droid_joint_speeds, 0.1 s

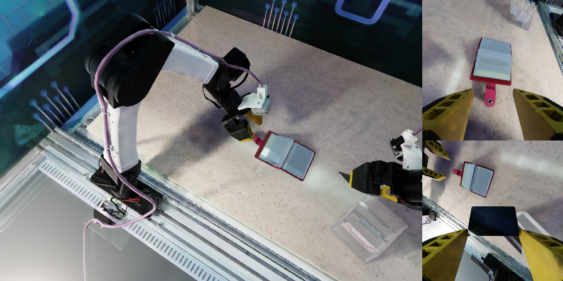R joints 8 82 67 -67 -25 -10, 255 -197 154, 6 43 -90, 37 -85 -38, 84. L joints -15 108 60 -25 48 55, 319 93 53, -1 -76 -65, -98 -13 17, 65. Camera -83 -10 705, 41 25 -87, 52 -85 0

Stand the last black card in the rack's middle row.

[-0.06, -0.01, 0.05, -0.26, 0.22, 0.50, 0.17, 0.02, 0.05, 0.01, 0.01, 0.03, 0.03, 0.00]
